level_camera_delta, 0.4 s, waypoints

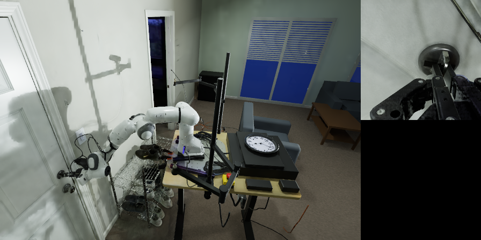R -814 1004 944, -97 23 8, 22 68 69, 11. Camera 1012, 0 50 87, 100 -1 0

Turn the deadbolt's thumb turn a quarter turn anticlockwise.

R499501500500500501514
